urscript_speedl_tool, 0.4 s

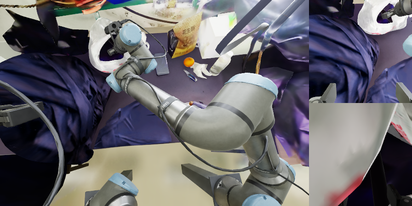R -186 632 532, -38 80 47, 79 2 61, 62. L -300 311 89, -6 86 50, 100 1 9, 88. Camera 745, 4 95 32, 100 -4 0

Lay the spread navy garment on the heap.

speedl(in_tool([0.000, 0.000, -0.045, 0.00, -0.01, 0.00]), a=5) # right
rq_move(1) # right
speedl(in_tool([0.000, 0.000, 0.000, 0.00, 0.00, 0.00]), a=5) # left
rq_move(0) # left
